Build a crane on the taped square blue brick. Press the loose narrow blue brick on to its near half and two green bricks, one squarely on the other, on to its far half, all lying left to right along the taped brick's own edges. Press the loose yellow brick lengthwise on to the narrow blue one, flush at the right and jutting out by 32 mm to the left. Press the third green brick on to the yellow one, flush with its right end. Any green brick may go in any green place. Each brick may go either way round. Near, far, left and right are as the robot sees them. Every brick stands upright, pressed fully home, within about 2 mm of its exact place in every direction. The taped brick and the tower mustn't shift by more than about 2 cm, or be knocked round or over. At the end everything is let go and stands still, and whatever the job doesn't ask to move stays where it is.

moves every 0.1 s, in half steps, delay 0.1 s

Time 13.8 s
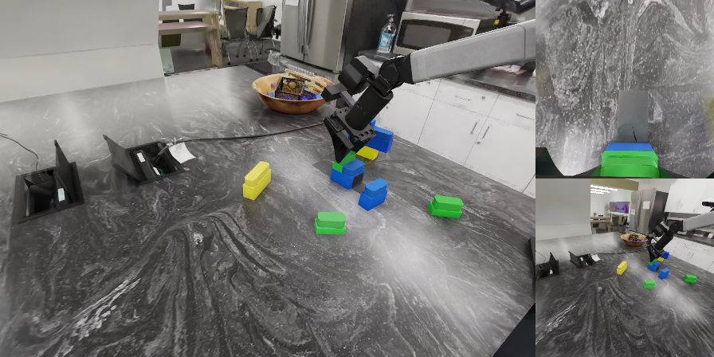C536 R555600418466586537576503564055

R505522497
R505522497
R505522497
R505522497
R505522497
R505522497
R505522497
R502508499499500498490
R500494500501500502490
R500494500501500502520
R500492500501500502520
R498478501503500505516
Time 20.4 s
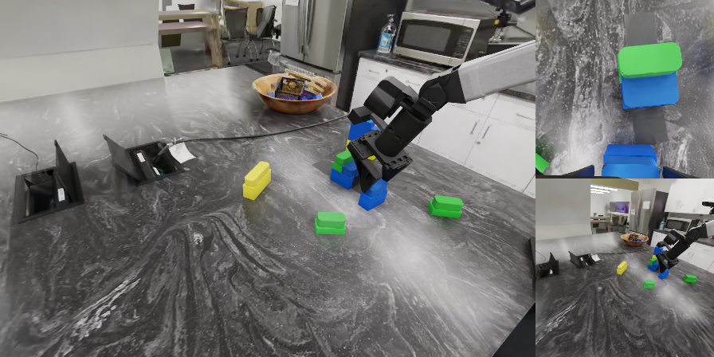C536 R568604391473589536583502556074

R503504501
hold
hold
hold
R500498500500498500472
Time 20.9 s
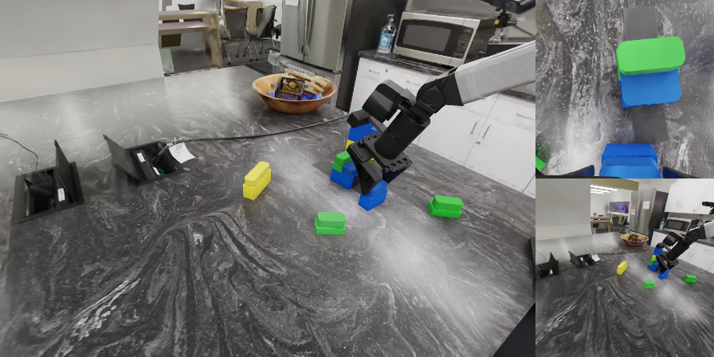C536 R568605391474590536583502556074

R500498500500498500472
R500498500500498500483
R499500498500500500490
R499500498500500500490
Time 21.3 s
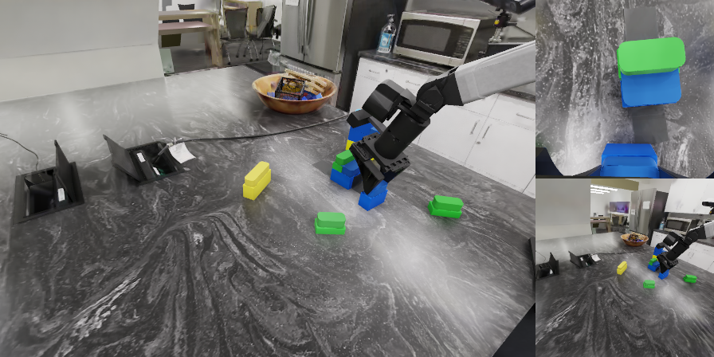C536 R568605391474590536583501556056

R499500498500500500490
R500484500
R500470500
R499448506501496502490
R495424513502492503490
R481404544504488507490
R477394569504488509490
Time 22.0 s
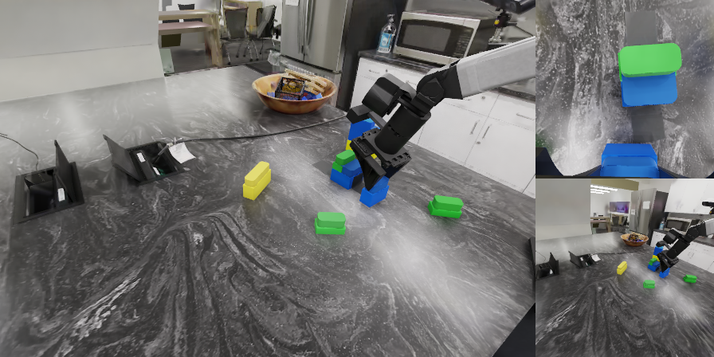C536 R568600392475590535582500558056

R478418575503488508490
R484458559499490503490
R494494531494488494490
R497506517491490494490
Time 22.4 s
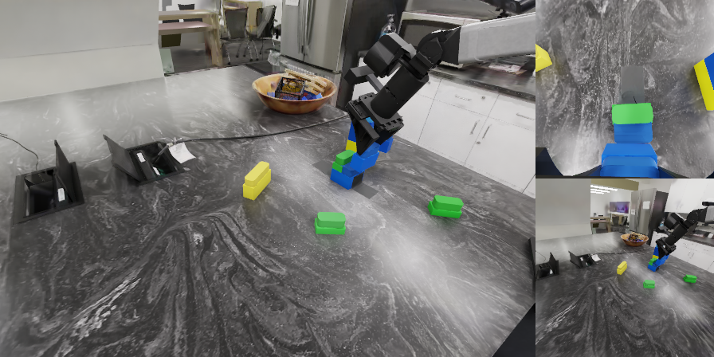C536 R563587406468586540580502560056

R494496516493492497490
R492490520498494501490
R492490520
R490496517
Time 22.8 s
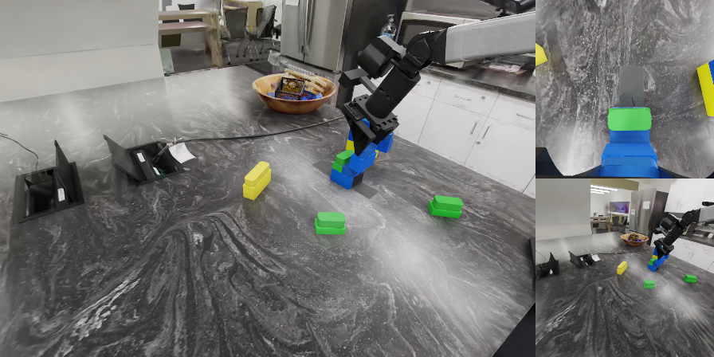C536 R563588408469588536578502563056

R488500515
R488500518
R488496515
R491492511
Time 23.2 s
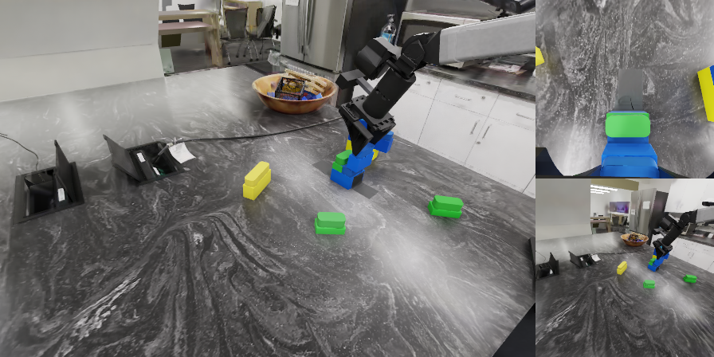C536 R562590410469588536577501563056

R491490508
R492490506
R492490506
R493490504
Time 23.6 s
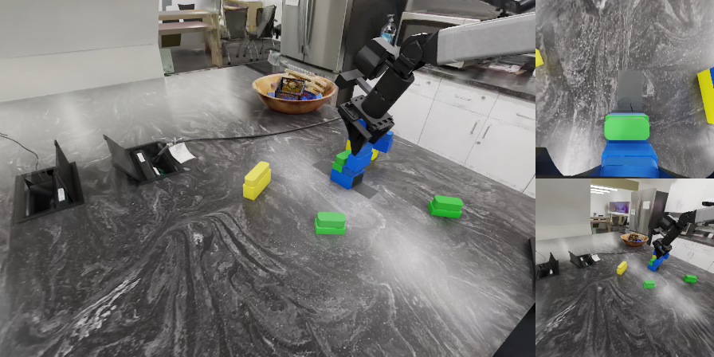C536 R561590411469588536577501563056

R495492503
R498496501
hold
hold
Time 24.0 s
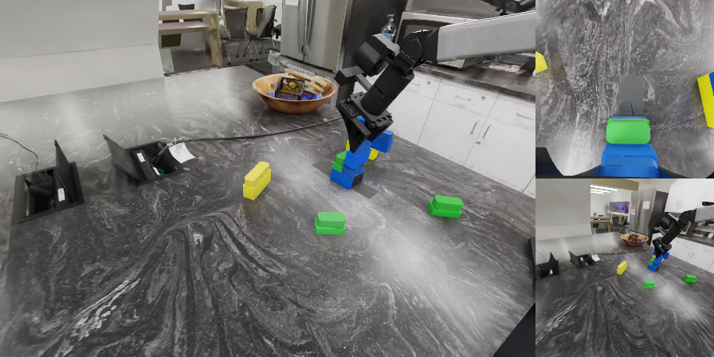C536 R560588412467587536577503564056

hold
hold
hold
hold
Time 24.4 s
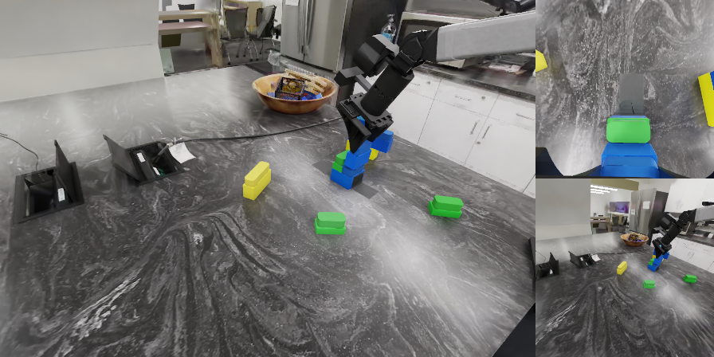C536 R561589412468588535577503564056

hold
R500512500499500498490
R502522499495500496490
R502532499494500494490
R501536497494500494490
R501526497497500495490
R502522496497500495490
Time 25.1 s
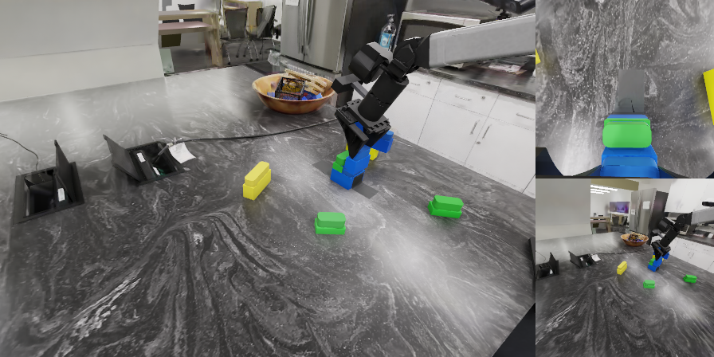C536 R561593412470589533577502564056

R506522494495500496490
R507526493494500494490
R506528494493500493490
R502528496492500491490
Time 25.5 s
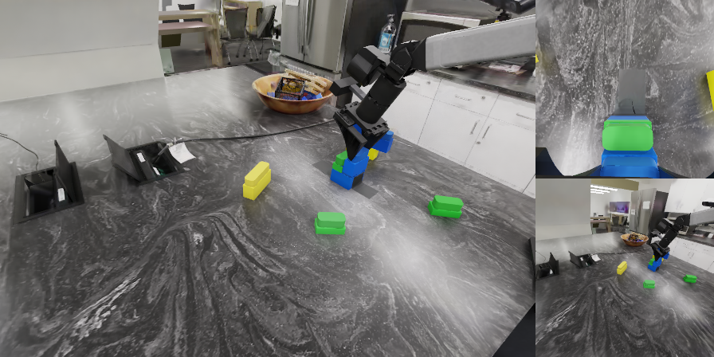C536 R560595412470590532577503564056

R502524496492500491490
R504520495494500492490
R506520494496500493490
R506520494497500495490
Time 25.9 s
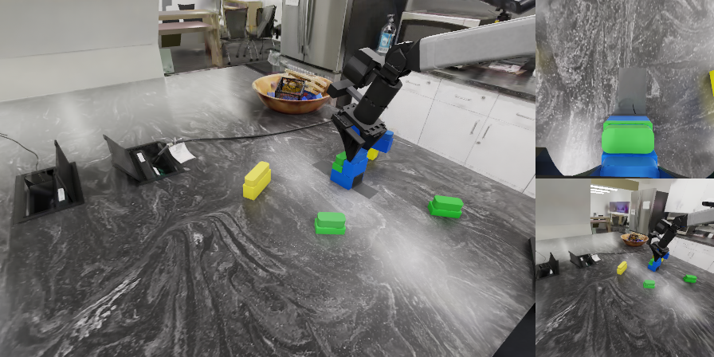C536 R560595412472591530577502564056

R506520494497500495490
R506520494497500495490
R506520494497500495490
R506520494
R506518494
R503508498499500498490
R500494500501500502490
R500494500501500502519
R500492500501500502519
R499478498503500505516
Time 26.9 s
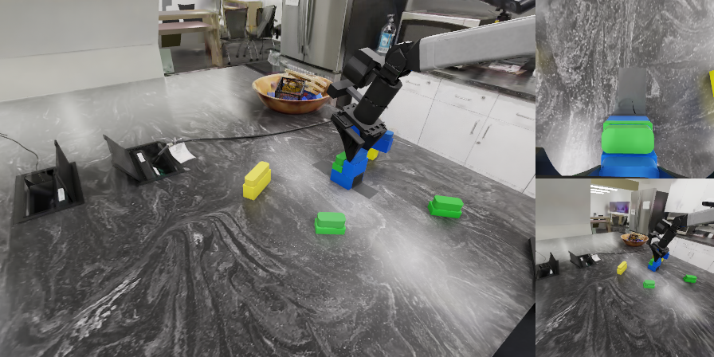C536 R560596412472591530577502564067

R497460499507500507500
R498440501511500512500
R498420501516500516500
R498398501519500521500
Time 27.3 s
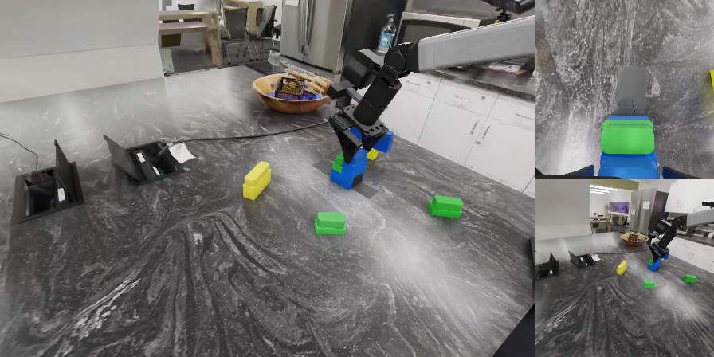C536 R560596412472591530577502564074

R499382498521500524500
R485400471513510520500
R472430444502520513500
R470456438496524508500
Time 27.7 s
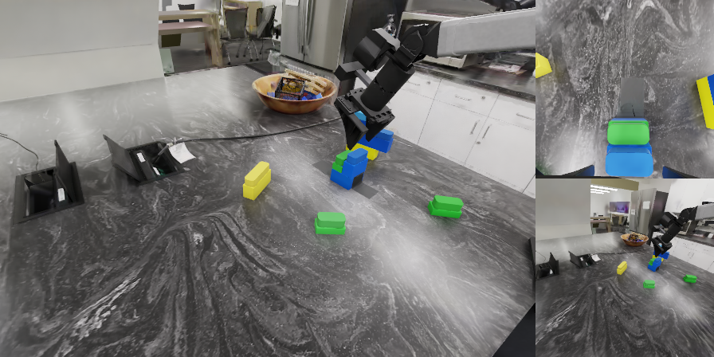C536 R559586411467587536578504563074

R462476426492532506500
R465488430491542504500
R475490449495540503500
R473498449495544503500
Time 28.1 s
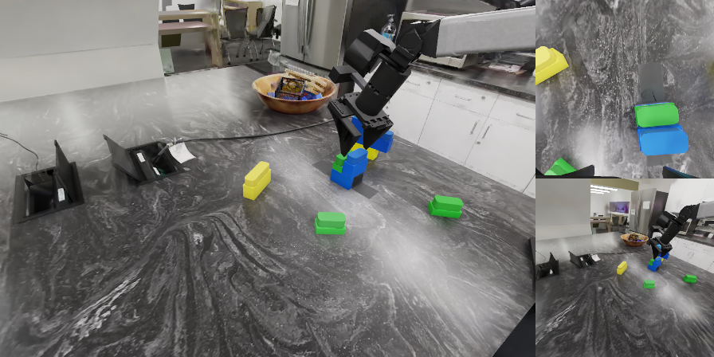C536 R553586398472590534585508552074

R469506446497550502500
R474502457499542503500
R469504451499544503500
R467504447502548503500
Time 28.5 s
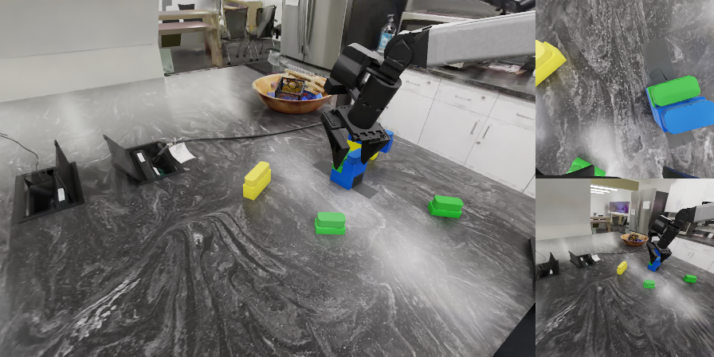C536 R550589390479591535592507538074

R472498461503542505500
R465502451507542507500
R464504450508544509500
R465504451510542508500
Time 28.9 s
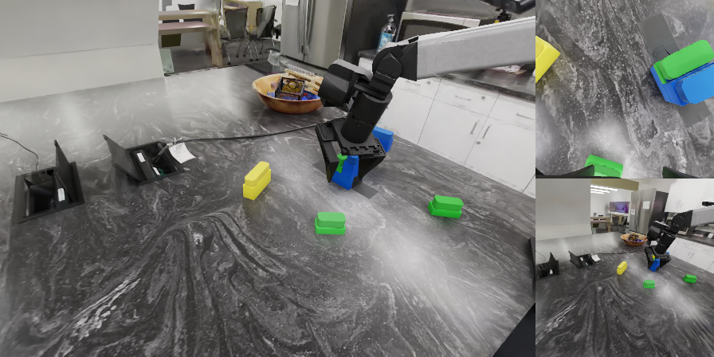C536 R546593382487592537598505521074

R465508451510536508500
R470506462510532508500
R473500475511528509500
R475494481512524511500
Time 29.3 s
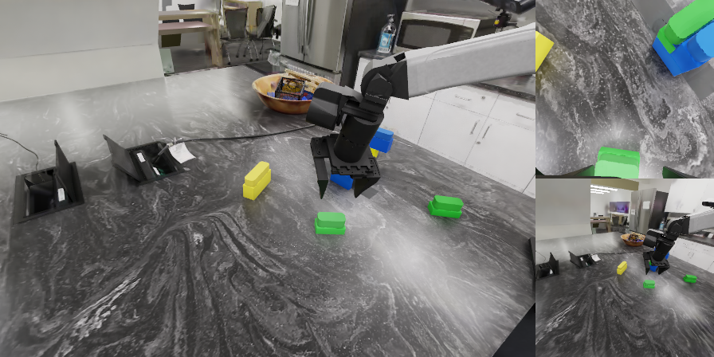C536 R542598373494591540600504508074

R477490487511520512500
R479490490509516510500
R481492493508512509500
R484494494507510507500
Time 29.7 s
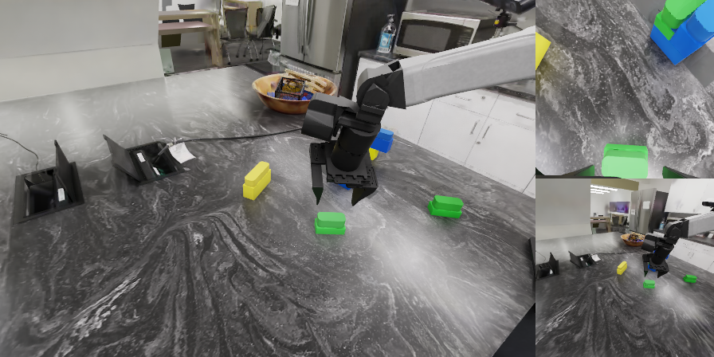C536 R540600370496590543600505500074

R484494494506508508500
R483494492507506510500
R484492494507504510500
R485490496507504510500
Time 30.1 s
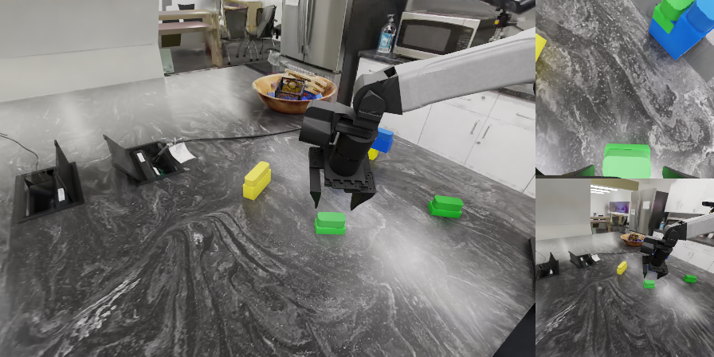C536 R539602368497590544600505498074

R487490499506504508500
R490492499506504508500
R490492499504502507500
R490490499506502506500
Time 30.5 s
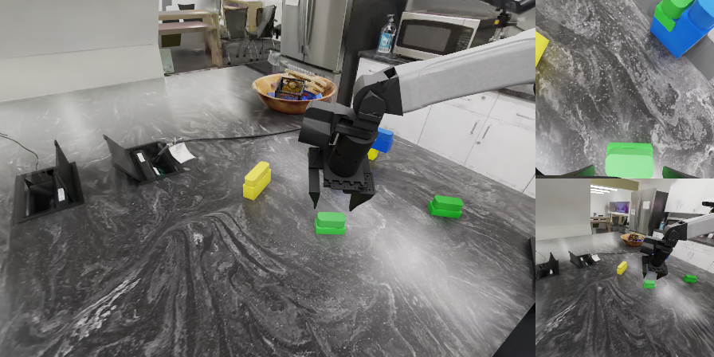C536 R539602368496590544600506497074

R492490498504502507500
R493490500503502505500
R496492501
R499490503
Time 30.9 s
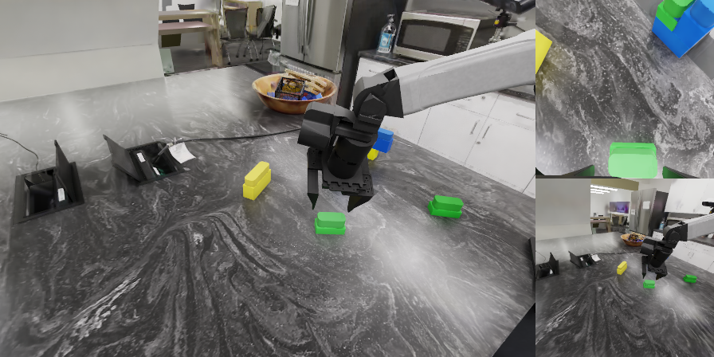C536 R538602368495589546600507497074

R498490501
R498490501
R500490500
R500490500
R500492500
R500492500
R500492500
R500494500
hold
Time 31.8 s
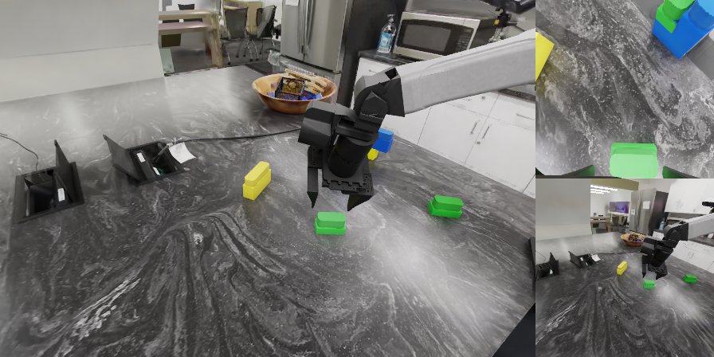C536 R538601368495588546600508496074

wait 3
R502512499501498497500
R504526495498496494500
R504524495498496494500
R504534495499498491500
R504540495498498489500
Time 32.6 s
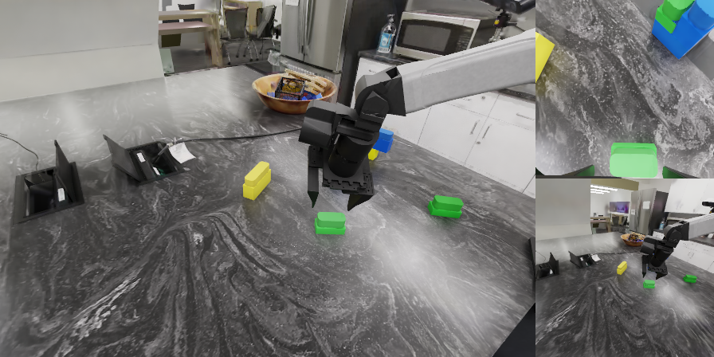C536 R538601368495588546600508496074

R506546494497498488500
R506546494497498488500
R507550496497498488500
R507550496497498488500
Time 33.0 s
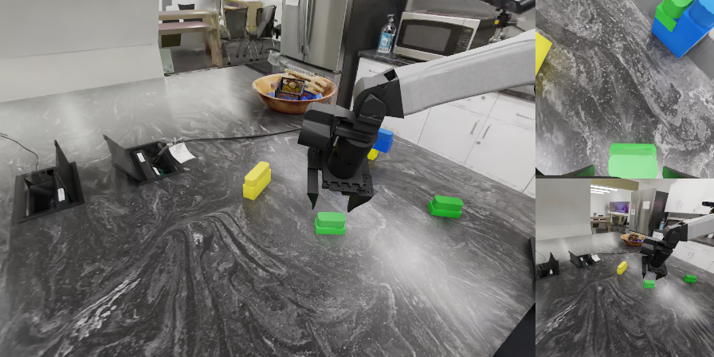C536 R538602368496589546600507496074

R508552494498498487500
R508556494497498485500
R508554494497498485500
R508548494497498488500
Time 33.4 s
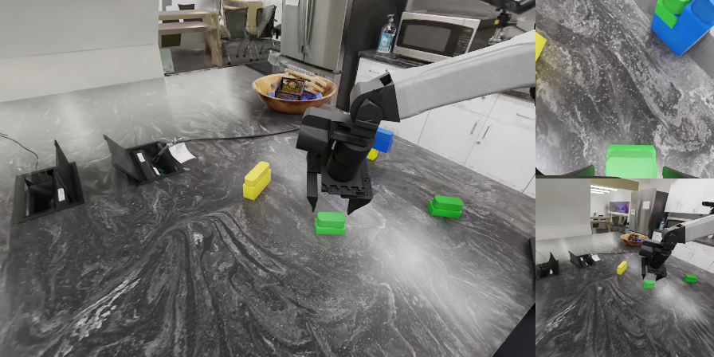C536 R538605368497589546600505496074

R506540494498498489500
R506534494499498491500
R504534495499498491500
R504534495499498491500
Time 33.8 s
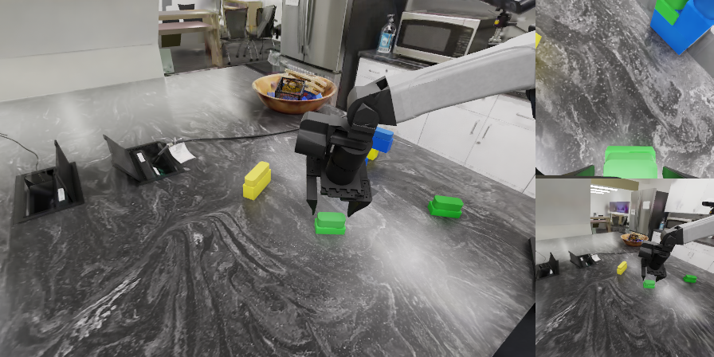C536 R539606368499589545600503496074

R505530497497498492500
R503520498
R502506499
hold
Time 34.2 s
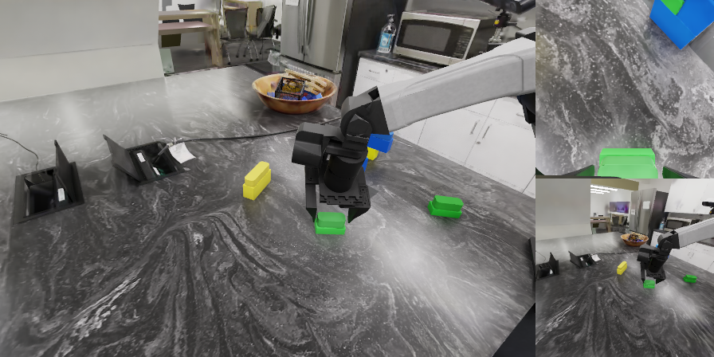C536 R539610367502589545600500497074

hold
hold
hold
R500500500500500500472
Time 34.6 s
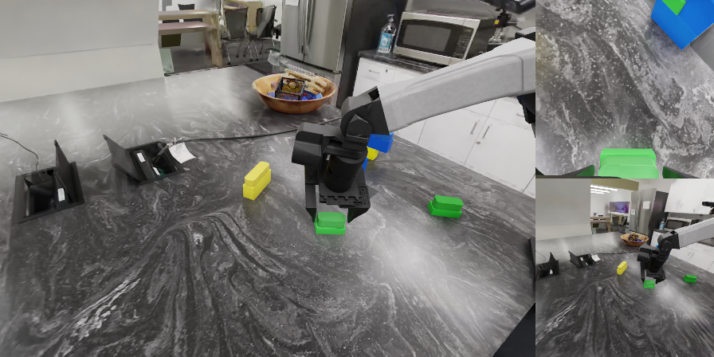C536 R539610367502589545600500497074

R500498500500500500472
R500498500500500500483
R500500500500500500490
R500498500500500500491
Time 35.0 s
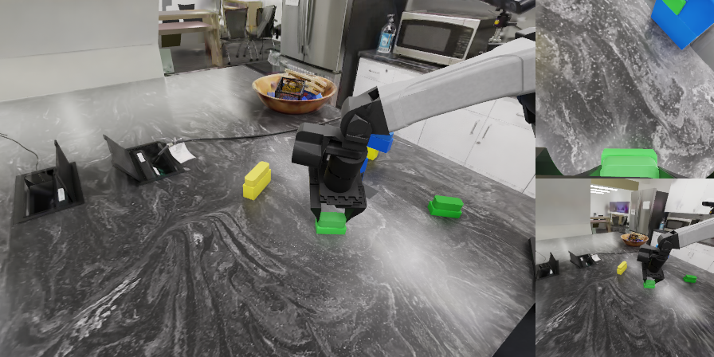C536 R539610367502589545600500497056

R500498500500500500491
R500484500
R500470500500498500490
R503444508497492499490
R501420516496486501490
R507396546493478504490
R516382571491474504490
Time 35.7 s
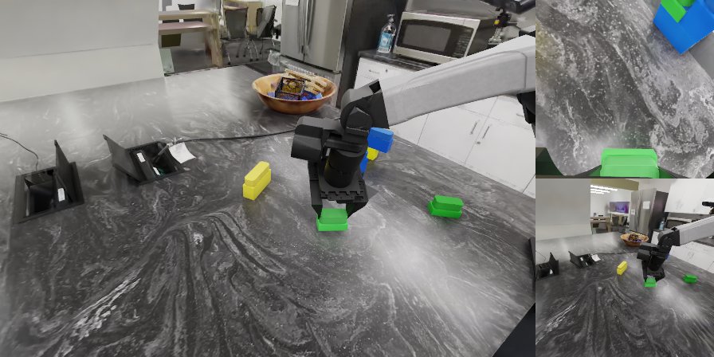C536 R539606367501590544600498503056

R530386588492474506490
R530396588493474504490
R532412572493470504490
R523434545495474503490
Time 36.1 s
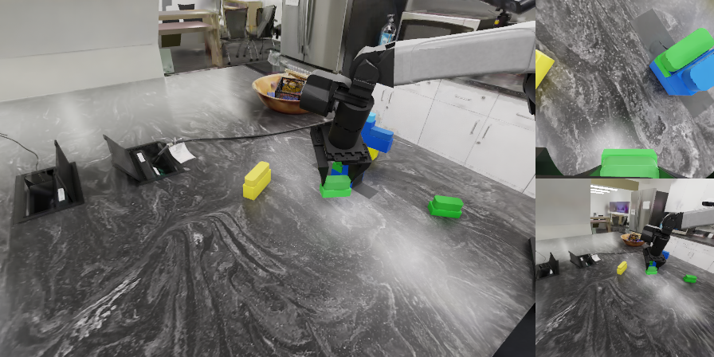C536 R542593382496591540599500511056

R519440543496472505490
R522436550498470504490
R520424566500468507490
R519432560501476509490
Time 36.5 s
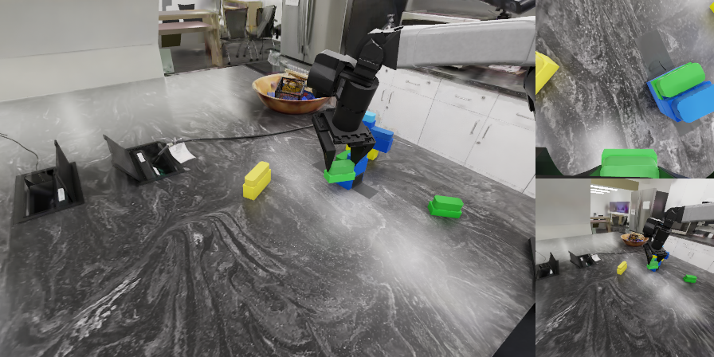C536 R544588390491593537597500525056

R524442561502476506490
R526450557502472503490
R524442564505466504490
R516454552503472505490
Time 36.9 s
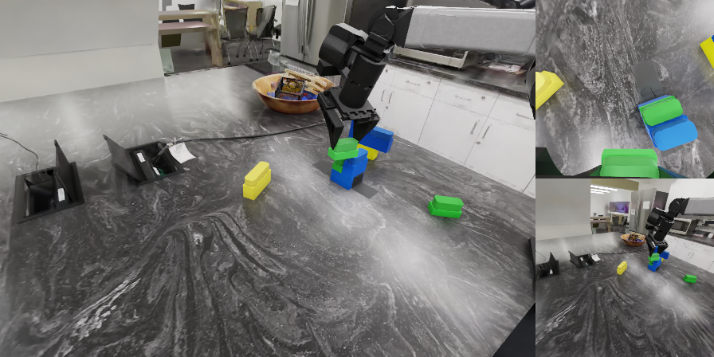C536 R547580401483591537594503535056

R524474561506474501490
R529496565503472498490
R530504574503470498490
R517500561506478501490
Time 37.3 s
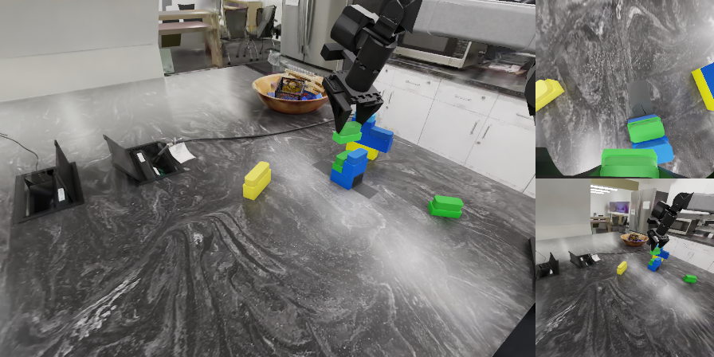C536 R551576411478590537589503546056

R507514543508478504490
R498526523509478506490
R495538511507476507490
R498522511509480510490
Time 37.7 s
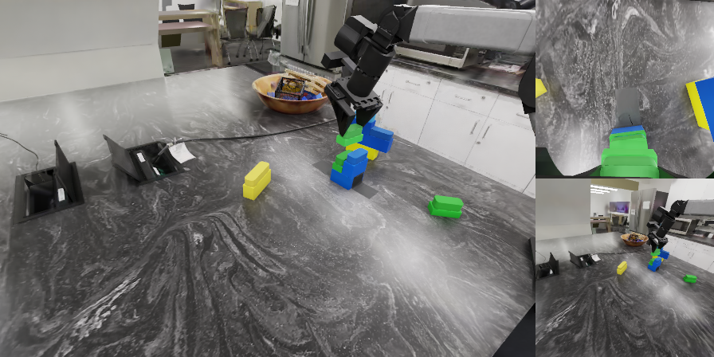C536 R555583417477591535584500555056

R492492520514484514490
R491488516512488514490
R491496516509492510490
R498500511507494510490
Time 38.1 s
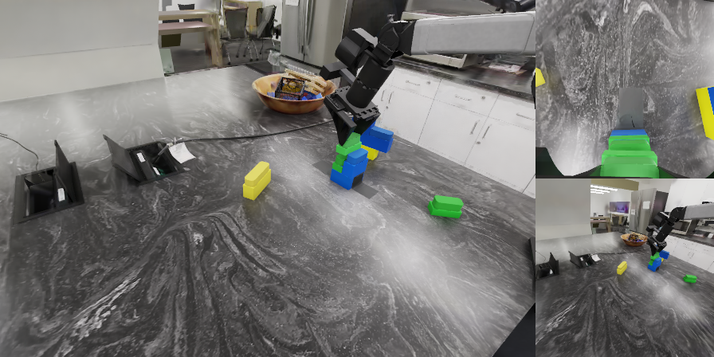C536 R554587417472589535579500562056

R501496509506496508490
R499488510507498510490
R501482509507498510490
R502482506506498508490
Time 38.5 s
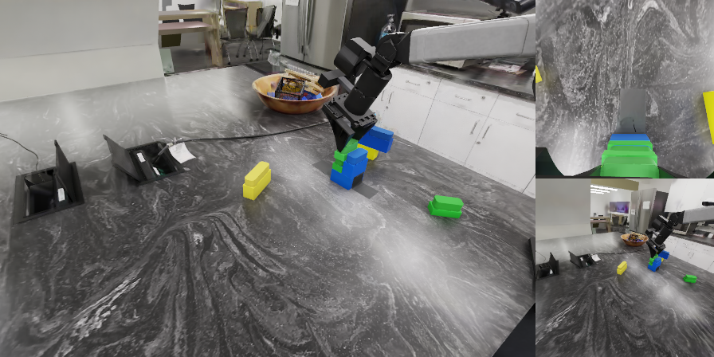C536 R554591417471589535577500564055

R502482506504500507490
R503482508503500505490
R504482507503502505490
R504482507503502505490
R504482507503502505490
R504482507503502505490
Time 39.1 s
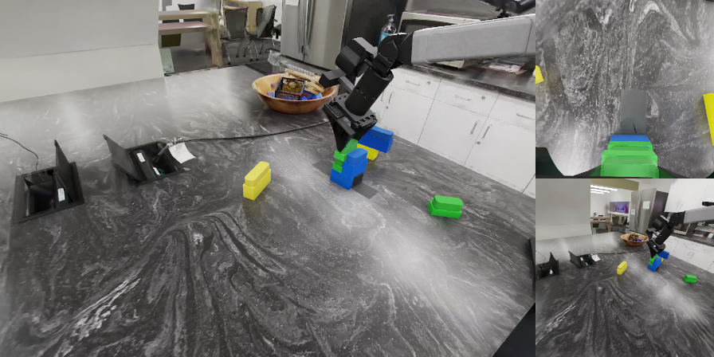C536 R554591417470588536576500565055

R503482505
R499484503
R497488499
R497496499
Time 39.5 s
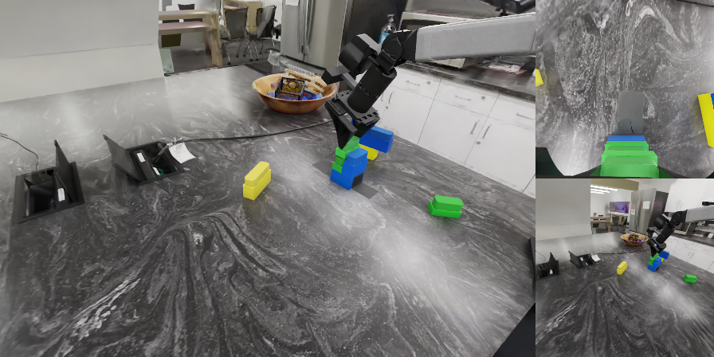C536 R555589418468587537577500564055

hold
R499502498
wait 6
R497506499504500507490
R497508499511498512490
R497506499509498510490
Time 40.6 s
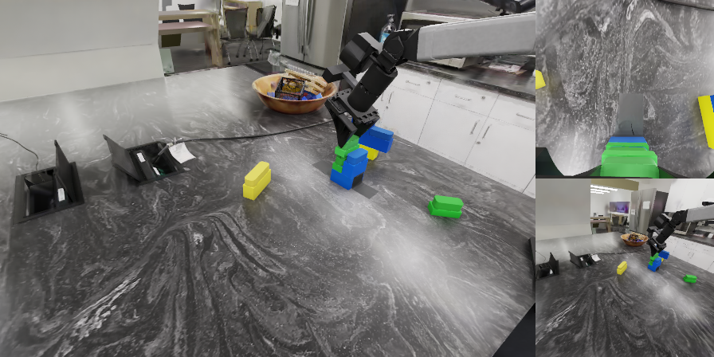C536 R555590418467587538577501564055

R493494504508500509490
R490492507506500506490
R493496504
R498496504
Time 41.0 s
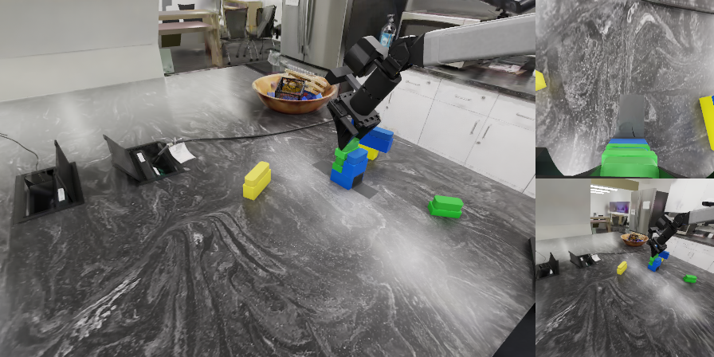C536 R555590418464584540577502564055

hold
hold
R500496500
R500496500
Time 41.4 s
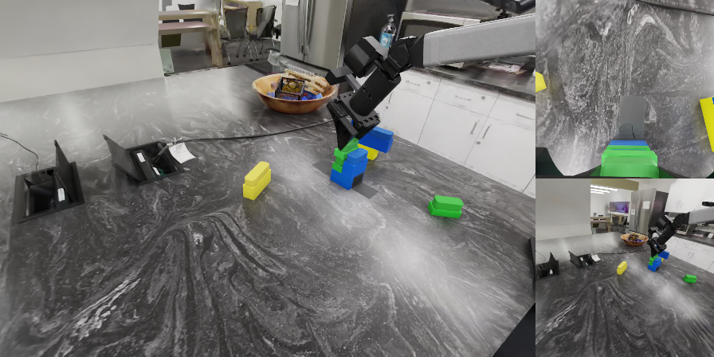C536 R555590418464584541577502564055

R501496502
hold
hold
hold
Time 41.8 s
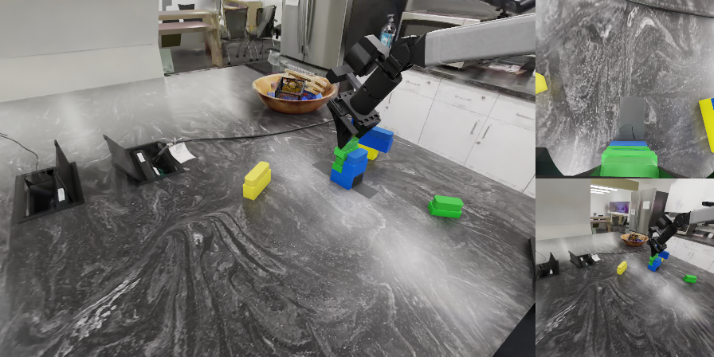C536 R554590418463583541577502564055

hold
R499510498497500499490
R499520498495500496490
R501530497494500494490
R501538497493500493490
R502540499493500493490
R503546498492500491490
R503552498491500490490
R504556495491500490490
R506558494493500490490
R507556493496498491490
R504550495497498492490
